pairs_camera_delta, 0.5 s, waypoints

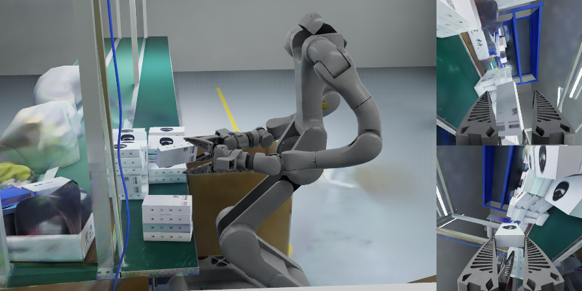R -89 21 2026, -84 17 -52, -15 84 52, 77. L -121 38 1902, -95 -9 28, 4 -98 -18, 119. Camera 896, 0 -94 -34

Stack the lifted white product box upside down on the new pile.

R: position x=+1 y=-9 z=-26 rotation rx=-13.6 ry=-1.5 rz=-5.4 grip=-41 | L: position x=-16 y=-7 z=+26 rotation rx=+7.6 ry=-3.5 rz=+0.9 grip=+1
